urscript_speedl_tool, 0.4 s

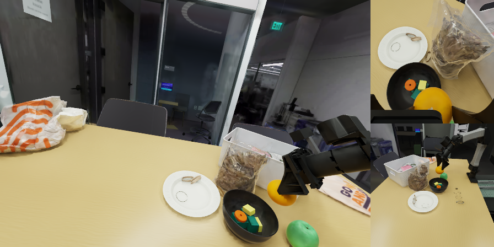R 353 275 355, -41 74 53, 80 1 60, 64. Camera 451, 6 33 94, 99 -17 0

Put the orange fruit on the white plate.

speedl(in_tool([0.124, -0.200, 0.129, 0.24, 0.08, -0.23]), a=5)
rq_move(175)
